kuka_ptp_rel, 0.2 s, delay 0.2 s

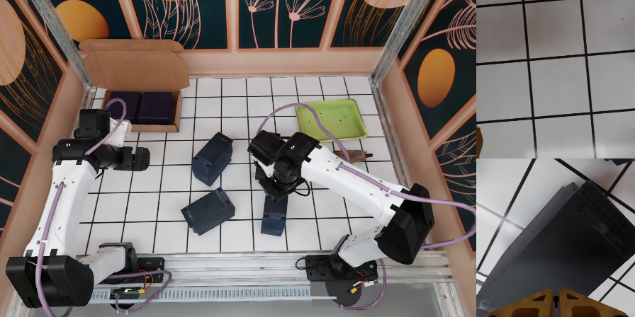R joints 50 82 72 -75 2 15, 175 -120 149, 8 3 -100, 54 -84 2, 2. L joints 1 65 63 -60 3 4, 268 300 187, 45 -4 -89, -8 -100 0, 91. Camera -166 -7 939, 49 -1 -87, -2 -100 0

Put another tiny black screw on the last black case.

R: PTP_REL {A1 -0.03, A2 0.04, A3 -1.47, A4 1.49, A5 0.00, A6 -0.22}
R: GRIP(0.0)
L: GRIP(91.8)
